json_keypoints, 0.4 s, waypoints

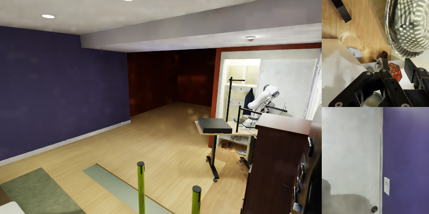R 257 -187 178, 20 39 -90, 43 79 44, 31. Camera -2634 1396 1067, 96 5 -26, 5 -100 0
{"arm": {"points": [234.0, -233.9, 285.6, 246.5, -207.4, 166.5, 268.5, -167.0, 188.7]}}

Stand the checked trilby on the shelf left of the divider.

{"arm": {"points": [222.8, -218.9, 226.4, 235.4, -183.2, 109.8, 250.7, -142.3, 134.9]}}
